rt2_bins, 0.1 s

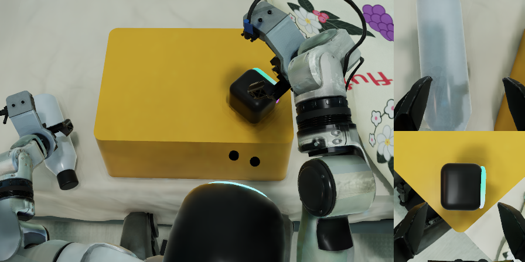R 366 -22 785, 25 41 -88, 84 -54 -1, 77. L 273 431 555, 62 23 -75, 51 -84 17, 77. Camera -1 -3 1351, 39 13 -91, 23 -97 -3

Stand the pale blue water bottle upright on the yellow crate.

0 128 128 128 128 128 128 0 122 127 126 129 137 131 1
